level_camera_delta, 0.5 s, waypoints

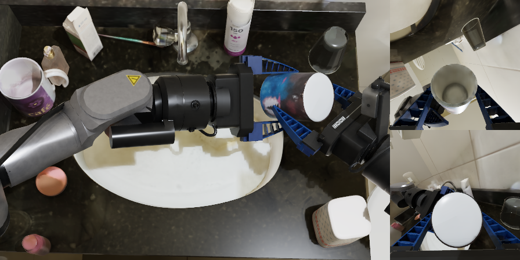R 170 831 325, -72 19 67, 68 36 64, 100. L 161 844 331, 95 27 15, -2 -43 90, 79. Camera 984, 0 95 31, 100 0 0

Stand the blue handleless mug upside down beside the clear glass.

R500501501500500500460 L500500500500500500481
